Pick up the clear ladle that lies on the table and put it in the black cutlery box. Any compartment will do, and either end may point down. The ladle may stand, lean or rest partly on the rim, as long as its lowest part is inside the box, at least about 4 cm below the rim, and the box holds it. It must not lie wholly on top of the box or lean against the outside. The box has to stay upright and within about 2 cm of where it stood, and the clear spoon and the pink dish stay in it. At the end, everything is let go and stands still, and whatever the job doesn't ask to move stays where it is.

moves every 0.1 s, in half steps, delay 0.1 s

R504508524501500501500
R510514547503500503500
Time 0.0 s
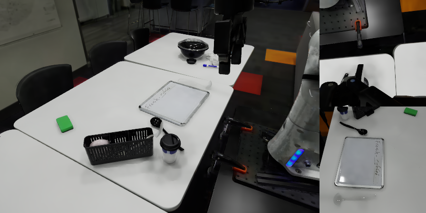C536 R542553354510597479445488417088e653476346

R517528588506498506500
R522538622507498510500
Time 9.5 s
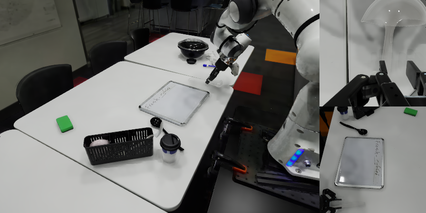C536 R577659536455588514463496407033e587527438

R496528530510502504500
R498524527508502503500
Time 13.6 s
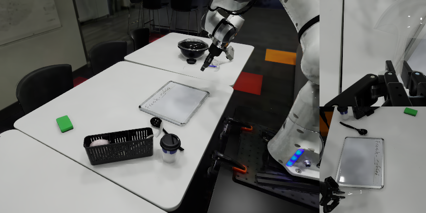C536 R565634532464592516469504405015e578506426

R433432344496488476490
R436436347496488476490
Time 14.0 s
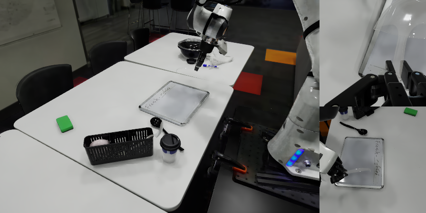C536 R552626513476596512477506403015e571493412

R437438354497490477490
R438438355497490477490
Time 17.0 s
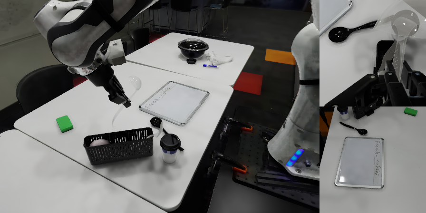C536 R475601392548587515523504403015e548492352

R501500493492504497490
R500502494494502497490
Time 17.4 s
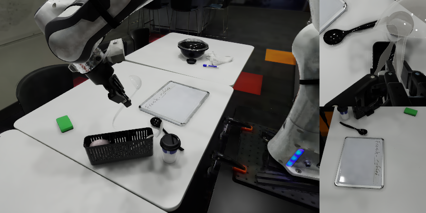C536 R475600391549586510520500402015e547493353

hold
hold
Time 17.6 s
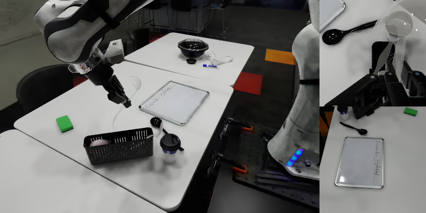C536 R475600391550586510520500402015e547493353

hold
hold
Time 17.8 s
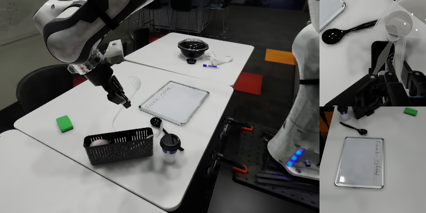C536 R475600390550586510520500402015e546493353

hold
hold
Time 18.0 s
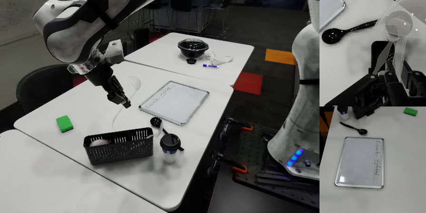C536 R475600390550586510520500402015e546493353

hold
R503524506
R506550509500502500490
R501580507
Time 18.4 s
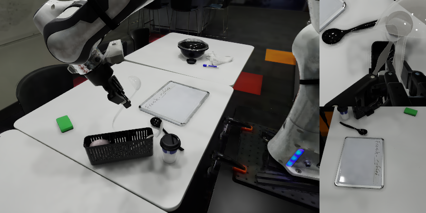C536 R475601391550586510520499402015e546494353

R496602504
R492600503
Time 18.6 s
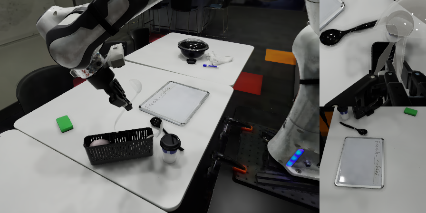C536 R476605391551585509519499402015e545496353

R487596501
R486584500501500507490
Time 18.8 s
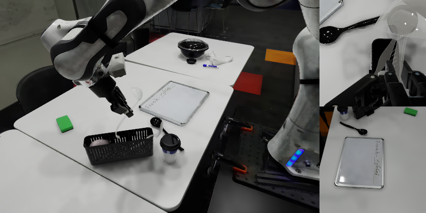C536 R476613391552585509519498402015e542499353

R483568500501500507490
R482558501501500507490
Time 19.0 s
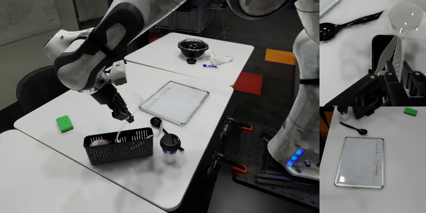C536 R476619391552585509520498402015e541501353

R483548500501500507490
R482542501
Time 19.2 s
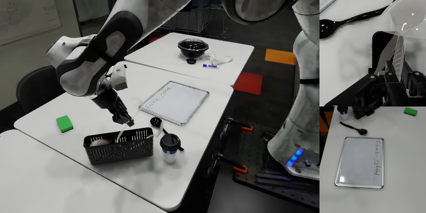C536 R476623391552585509520498402015e539503353

R483532500
R483528500
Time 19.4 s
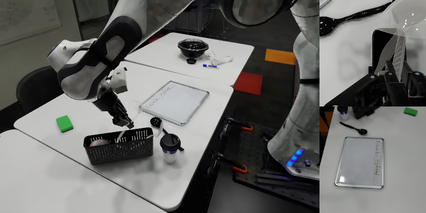C536 R475625391551585509520498402015e539505353

R484526501
R486528500
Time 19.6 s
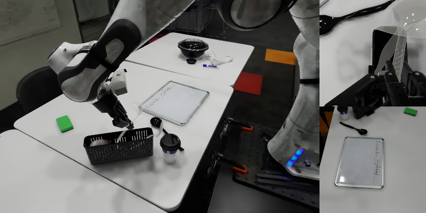C536 R475626391551585509520498402015e538505354

R486530500
R486532500
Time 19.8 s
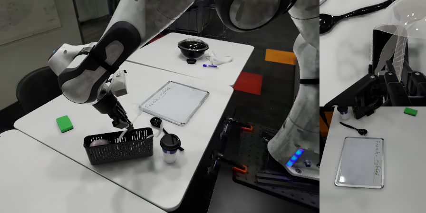C536 R475627391551585509520498402015e538506354

R486528500
R487522501
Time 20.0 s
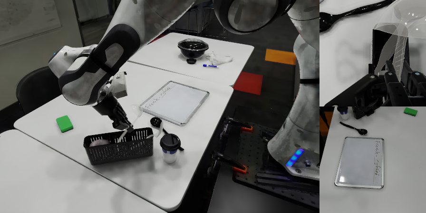C536 R475629391551585509520498402015e537507354

R487516501
R487512501
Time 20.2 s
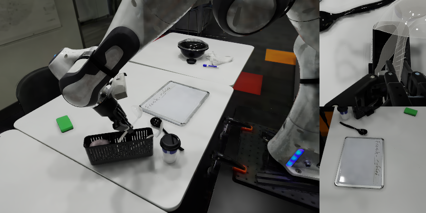C536 R475630391551585509520498402015e537508354

R487510501
R489510500
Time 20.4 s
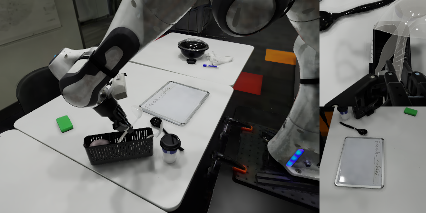C536 R474630391551586509520498402015e537508354

R492508500
R496506499
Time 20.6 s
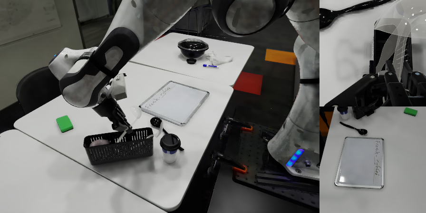C536 R473631391550586509521499402015e537508354

hold
hold
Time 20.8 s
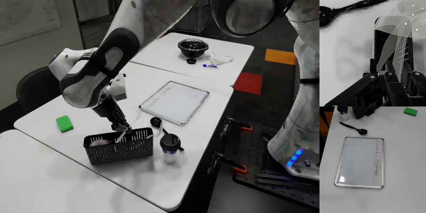C536 R473631391549587509521499402015e537508354

hold
hold
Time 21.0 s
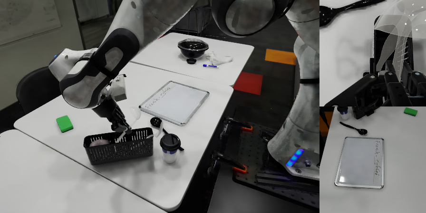C536 R473631391549587510520499402015e537508354

hold
hold
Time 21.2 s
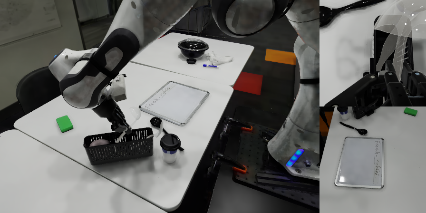C536 R473631391549587510520500402015e537508354

R503500500501500499525
R503500500500500497525
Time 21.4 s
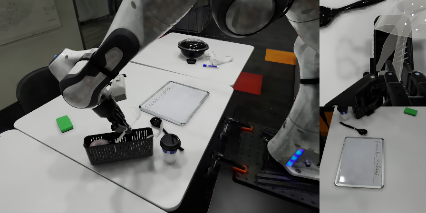C536 R473631391549587510520500402015e537508354

R503498500500500497525
R503498500500500497517
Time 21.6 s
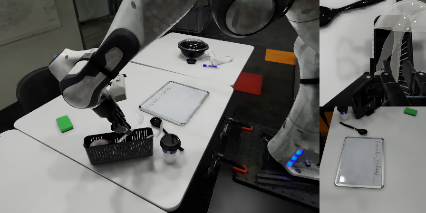C536 R473632391549587510520500402027e537508354

R503498500499500499508
hold
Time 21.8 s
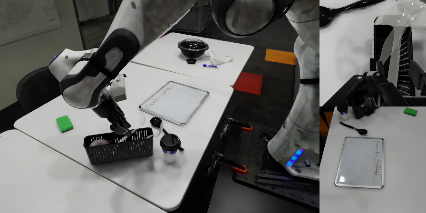C536 R473632391549587510520500402040e537508354

hold
hold
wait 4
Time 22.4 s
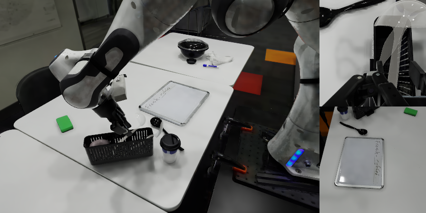C536 R473632391549586509519499402040e537508354

R490478499500500500509
R480460497500500500509
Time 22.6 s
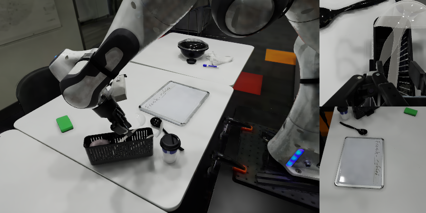C536 R473631391550586509519499402041e537508354

R466430494500500500523
R455408494501500501515
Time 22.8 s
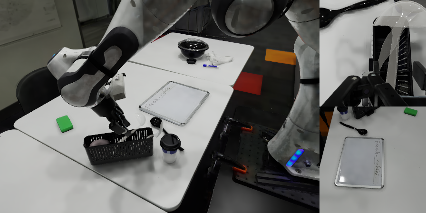C536 R472629390550586509519499402050e537508354

R451394496501500501529
R449390497503500500520
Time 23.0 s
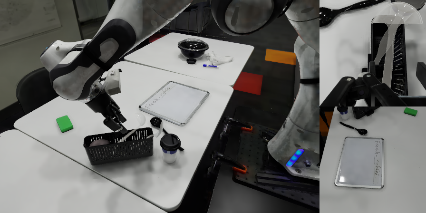C536 R469623389550586508519498402063e537508355

R458404500506500500521
R465420501506500500513
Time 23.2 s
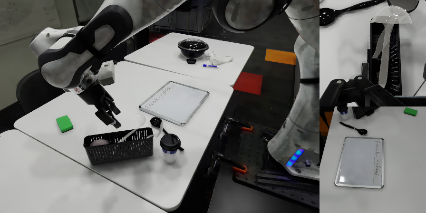C536 R465615388550587507519497402077e537507356

R477452503506500500509
R487474504
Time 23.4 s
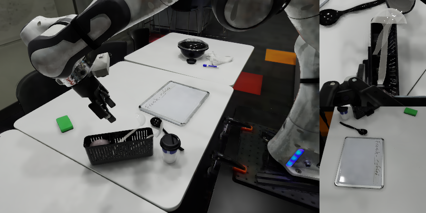C536 R462609388549587507519497402086e537507356

R496490504
R499498504
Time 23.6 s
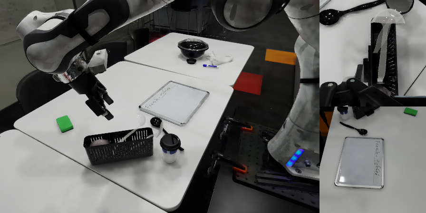C536 R461607388549587507519497402088e537507357

R499500504
R499500504
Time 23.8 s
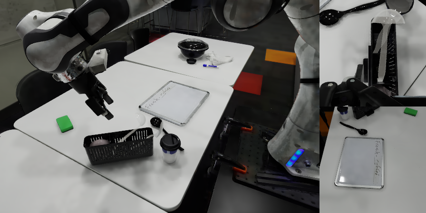C536 R461607388549587507519498402088e537507357

hold
hold
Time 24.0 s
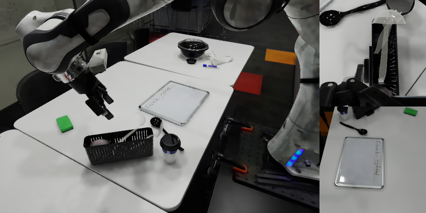C536 R462607388549587508519499402088e537507357

hold
hold
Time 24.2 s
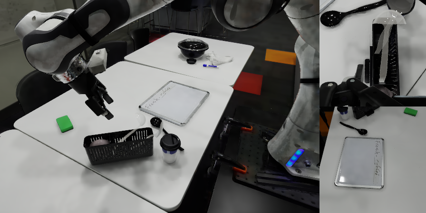C536 R461607389549586509519499402088e537507357

hold
hold
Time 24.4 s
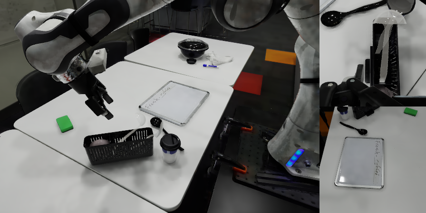C536 R461607389549586509519500402088e537507357

hold
hold
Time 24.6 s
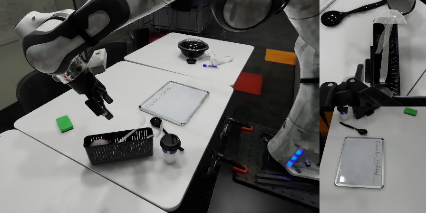C536 R461607389549586509519500402088e537507357

hold
hold
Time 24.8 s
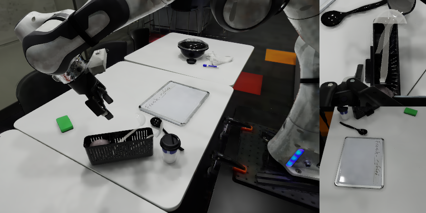C536 R461607389549586509519500402088e537507357

hold
hold
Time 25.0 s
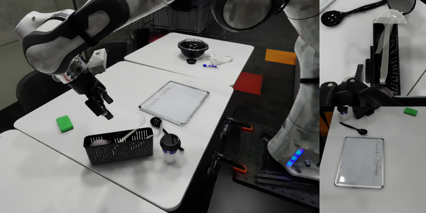C536 R461607389549586509519500402088e537507357

hold
hold
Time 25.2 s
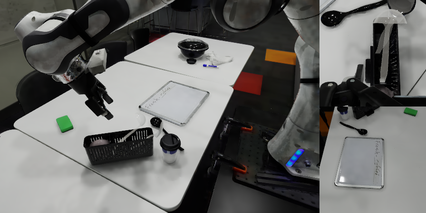C536 R461607389549586509519500402088e537507357

hold
hold
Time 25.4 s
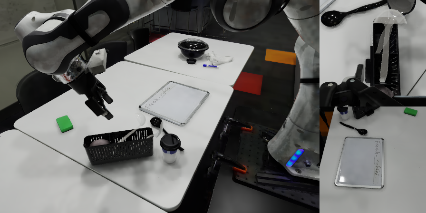C536 R461607389549586509519500402088e537507357

done
